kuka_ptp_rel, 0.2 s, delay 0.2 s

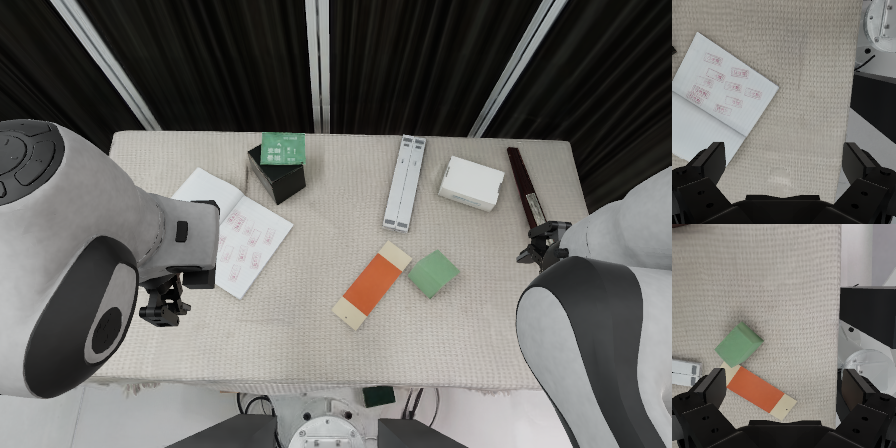R joints -3 -41 -1 -153 0 112 45, 328 -272 323, -1 1 -100, -100 5 1, 85. L joints -1 -40 -6 -153 -3 115 36, 338 203 320, 3 1 -100, -100 -6 -3, 85. Camera 215 -2 854, 36 0 -93, 3 -100 2

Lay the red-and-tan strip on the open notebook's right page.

R: PTP_REL {A1 -1.28, A2 -0.16, A3 -0.60, A4 -0.11, A5 -0.19, A6 0.04, A7 0.62}
L: PTP_REL {A1 -0.47, A2 3.45, A3 -3.35, A4 0.99, A5 -1.23, A6 2.44, A7 -6.00}
